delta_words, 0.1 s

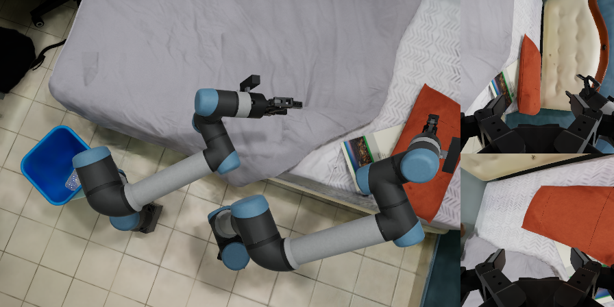R 595 980 206, 54 73 42, -5 52 -85, 85. L 192 995 293, 93 35 4, 36 -93 -5, 85. Camera 1804, 0 99 15, 100 0 0

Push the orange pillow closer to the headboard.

R right 1 down 1 away 3 tipaway 0 open 1 L left 5 up 5 tipaway 0 open 1
